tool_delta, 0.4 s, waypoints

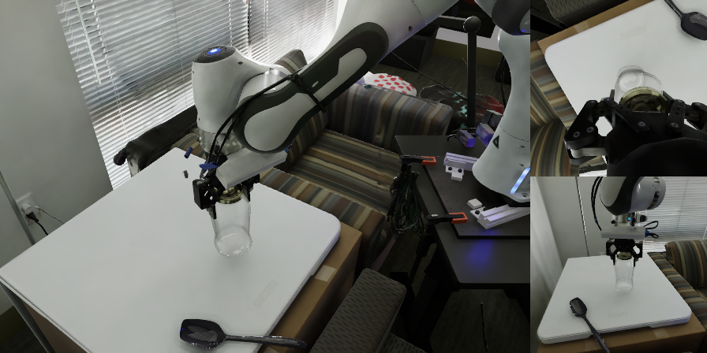R -75 606 632, 2 100 -1, -80 1 -60, 81. Camera 760, 0 63 77, 100 0 0

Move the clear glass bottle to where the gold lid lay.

R573510491499498501460
